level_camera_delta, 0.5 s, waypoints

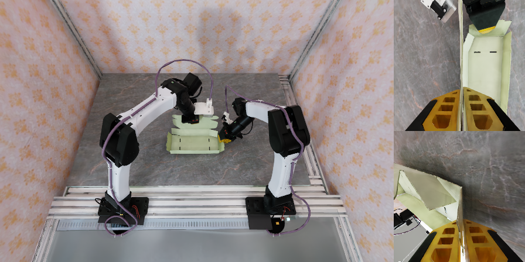R 120 820 407, -57 78 -26, 80 60 1, 1. L -2 707 457, 34 94 9, 1 9 -100, 1. Camera 851, 0 87 49, 100 0 0

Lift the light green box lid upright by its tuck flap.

R503502497498500501499 L487496497480501492499
